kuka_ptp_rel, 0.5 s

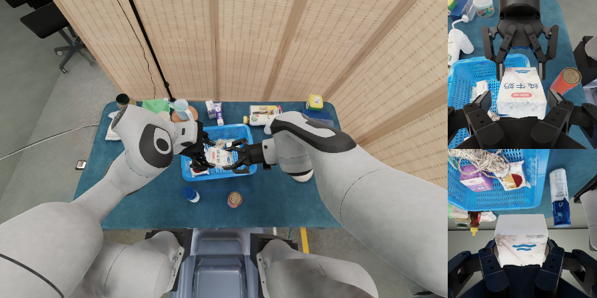R joints 4 -9 6 -154 78 113 -6, 357 0 232, -7 89 -45, -100 -7 0, 59. L joints -5 -29 -8 -158 -54 127 62, 356 51 271, 4 -62 -78, -100 -8 0, 78. Camera 134 -1 871, 38 2 -92, 6 -100 1

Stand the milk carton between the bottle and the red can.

R: PTP_REL {A1 0.10, A2 0.04, A3 -0.18, A4 0.02, A5 -0.10, A6 -0.01, A7 0.01}
R: GRIP(19.1)
L: PTP_REL {A1 -0.58, A2 -0.24, A3 0.38, A4 -0.26, A5 0.00, A6 0.50, A7 -0.19}
L: GRIP(25.3)
